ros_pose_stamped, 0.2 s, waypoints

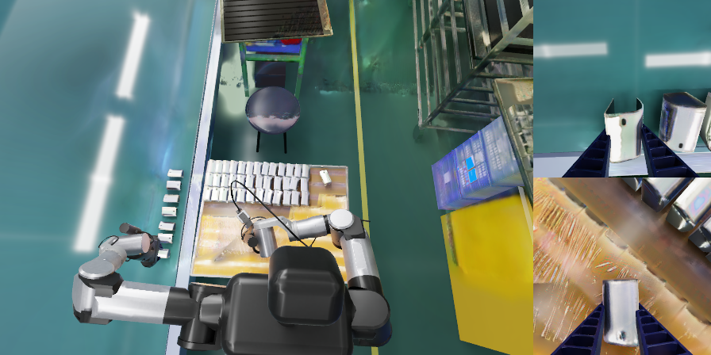R 291 128 34, 29 28 -91, 70 -71 0, 34. L 174 517 29, 1 0 -100, 100 -2 1, 34. Camera 68 48 1319, 34 2 -94, 4 -100 -1
right_pose: {position: {x: 0.2909, y: 0.1279, z: 0.0342}, orientation: {x: -0.905, y: -0.371, z: -0.191, w: 0.077}}
right_gripper: {position: 0.0337}
left_pose: {position: {x: 0.1738, y: 0.5170, z: 0.0290}, orientation: {x: 0.713, y: 0.701, z: 0.003, w: 0.002}}
left_gripper: {position: 0.0339}

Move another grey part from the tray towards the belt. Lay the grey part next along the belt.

right_pose: {position: {x: 0.2894, y: 0.1285, z: 0.0260}, orientation: {x: -0.905, y: -0.373, z: -0.190, w: 0.078}}
right_gripper: {position: 0.0540}
left_pose: {position: {x: 0.1717, y: 0.5164, z: 0.0196}, orientation: {x: 0.710, y: 0.704, z: 0.000, w: 0.000}}
left_gripper: {position: 0.0488}
